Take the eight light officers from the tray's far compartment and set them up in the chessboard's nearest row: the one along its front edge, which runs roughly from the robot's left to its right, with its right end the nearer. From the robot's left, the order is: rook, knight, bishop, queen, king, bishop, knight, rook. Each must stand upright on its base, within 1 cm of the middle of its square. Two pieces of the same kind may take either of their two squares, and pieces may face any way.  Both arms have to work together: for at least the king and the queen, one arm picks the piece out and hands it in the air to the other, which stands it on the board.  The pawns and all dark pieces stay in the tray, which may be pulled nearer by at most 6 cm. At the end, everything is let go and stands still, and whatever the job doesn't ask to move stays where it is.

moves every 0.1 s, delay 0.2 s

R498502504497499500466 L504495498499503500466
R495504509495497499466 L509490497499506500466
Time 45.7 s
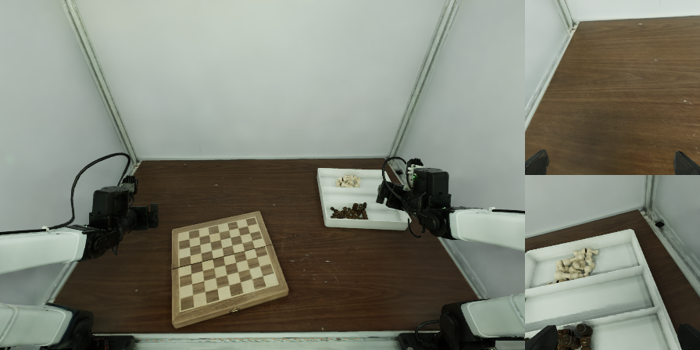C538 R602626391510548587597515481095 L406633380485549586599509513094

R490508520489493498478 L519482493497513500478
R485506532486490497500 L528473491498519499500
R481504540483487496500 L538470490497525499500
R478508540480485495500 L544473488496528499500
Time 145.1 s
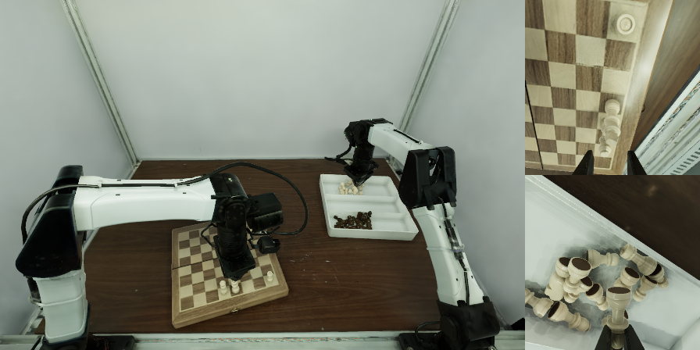C538 R587647423513599511586483548011 L483634328498600500542500409026

R531475505513501516490 L503493501
R528480511517500517490 L502494501
R523487515518499516490 L501497501
R516495517517498514490
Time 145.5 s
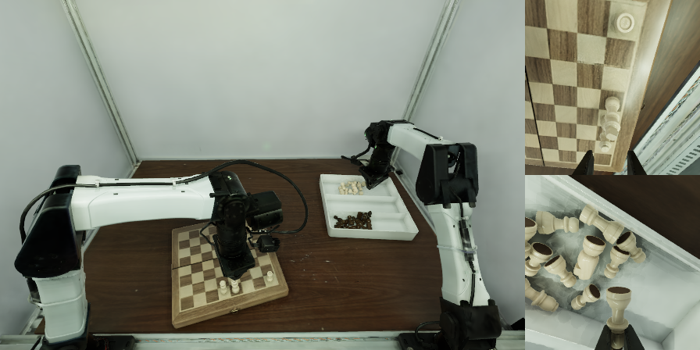C538 R599648420503599510590493544011 L483633328499600500542500409026

R510497518516498512490
R503492518514498509490
R500488517513498507490
R498486516512498505490
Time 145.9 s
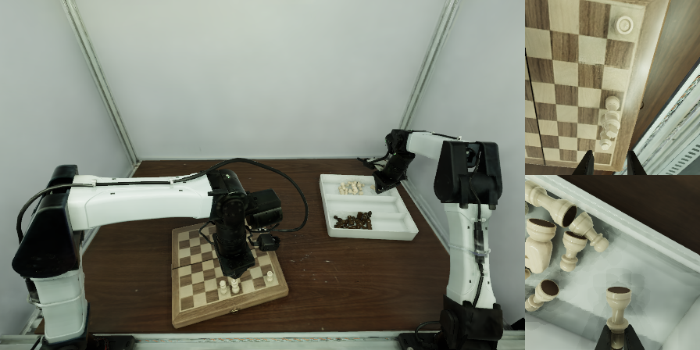C538 R607654420491598516591501542011 L483632328500600500542500409026

R498487513510498504490
R498488510509499502490
R498490510508499501490
R498492509507499501490
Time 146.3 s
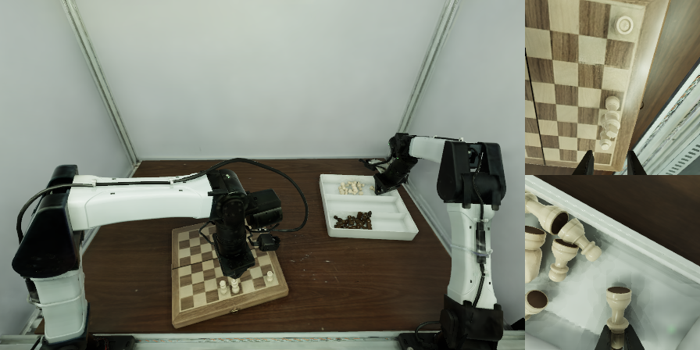C538 R607656421487597521590503542011 L483632328500600500542500409026

R498493509506499501490
R498495508505499501490
R499497507504499501490
R499498506504500500490
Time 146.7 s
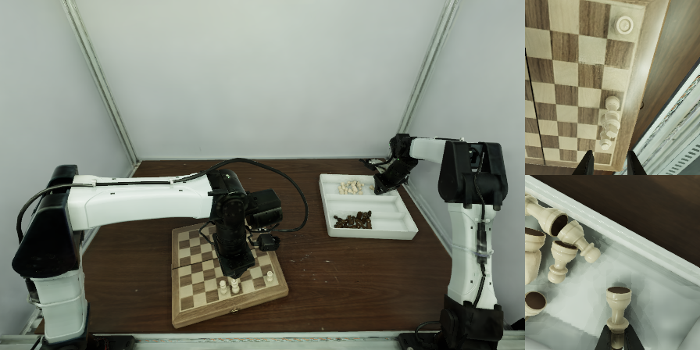C538 R607656422486596524590503543011 L483632328500600500542500409026

R499498505503500500490
R499498504
R499498503
R499498503
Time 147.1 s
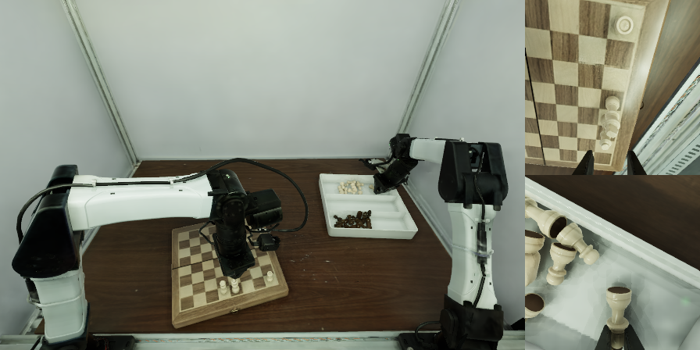C538 R607656423486596525590502543011 L483632328500600500542500409026

R499498503
R499498503
R499498503
R500498502
R500498502
R500498501
